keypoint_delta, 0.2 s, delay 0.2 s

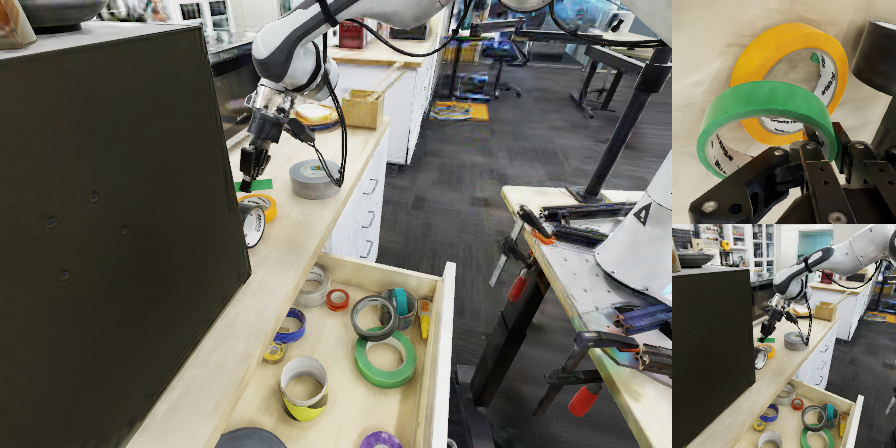R -204 384 672, -35 84 -42, -10 -48 -87, 11. Camera 454, 0 59 81, 100 0 0

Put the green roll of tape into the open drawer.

R555450443517514531515531548
